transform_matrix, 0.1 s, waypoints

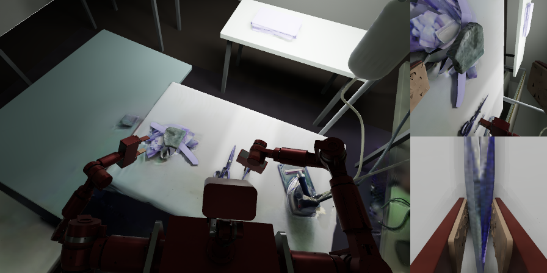R 456 -172 16, 0 0 -100, -44 -90 0, 15. L 482 362 169, 70 -49 -52, 42 -30 85, 74. Camera -9 51 1142, 50 2 -87, 7 -100 2
right matrix: 0.897 -0.442 -0.002 0.456 -0.442 -0.897 0.002 -0.172 -0.003 -0.001 -1.000 0.016; gripper: 0.015
left matrix: 0.573 0.424 0.701 0.482 0.820 -0.305 -0.485 0.362 0.008 0.853 -0.522 0.169; gripper: 0.074

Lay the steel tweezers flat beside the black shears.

right matrix: 0.919 -0.395 -0.002 0.454 -0.395 -0.919 0.001 -0.170 -0.002 0.000 -1.000 0.014; gripper: 0.000
left matrix: 0.575 0.441 0.689 0.483 0.818 -0.310 -0.484 0.359 0.001 0.842 -0.539 0.168
